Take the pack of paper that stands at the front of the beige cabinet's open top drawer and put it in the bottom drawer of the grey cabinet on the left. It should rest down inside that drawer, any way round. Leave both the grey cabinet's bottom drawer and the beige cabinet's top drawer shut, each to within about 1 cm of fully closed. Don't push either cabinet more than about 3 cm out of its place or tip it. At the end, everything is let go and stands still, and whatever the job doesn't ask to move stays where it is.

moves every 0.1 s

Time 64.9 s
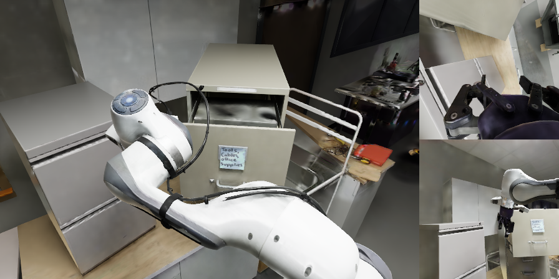C533 R455624399492589545520546414079e546604294

R554451495495515506500
R555452497496516507500
R556453498496517507500
R549461500497515506500
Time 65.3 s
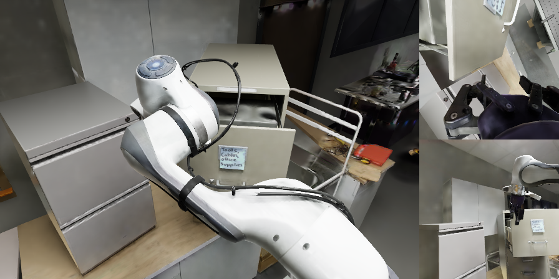C533 R473609399496589544502545411079e548605292

R542469503498512505500
R525486509499507504500
R513500515500503502500
R505507516
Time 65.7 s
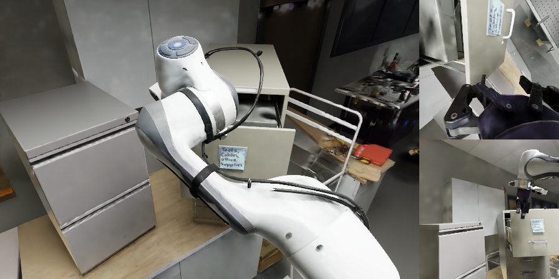C533 R482603400497590544493544411079e548605291

R501508516
R500507517
R500505517
R500504517502499501500e497499500
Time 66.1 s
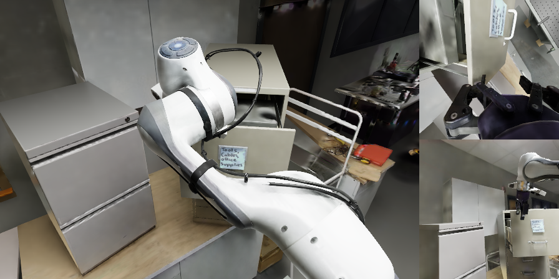C533 R482605403498590544492543410079e547605293

R500503517503498501500e497499500
R500502520503498501500
R500503522502497501500
R501503532502497501500
R502503542503497501500
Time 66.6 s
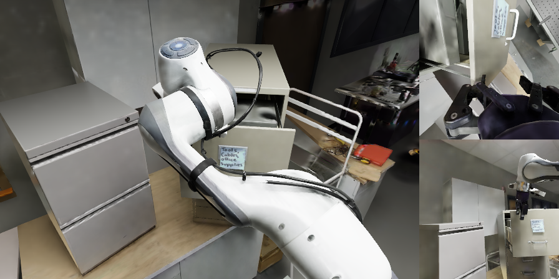C533 R483605405498590544491544411079e546604293

R504504554503497501500
R505504563504497501500
R506504569504498500500
R506505571504498500500
